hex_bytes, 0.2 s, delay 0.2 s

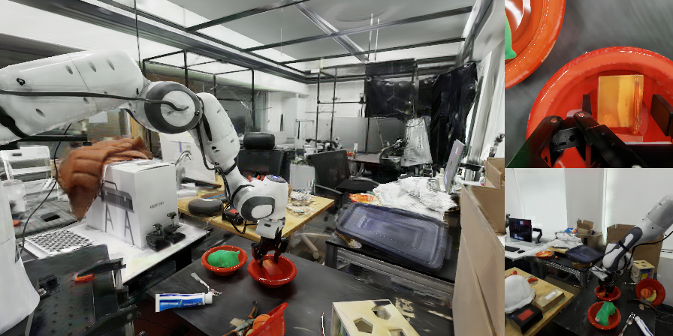R 58 527 825, -7 98 18, 92 -1 39, 60. Camera 577, 0 20 98, 100 0 0

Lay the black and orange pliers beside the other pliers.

7FE804804800800800500
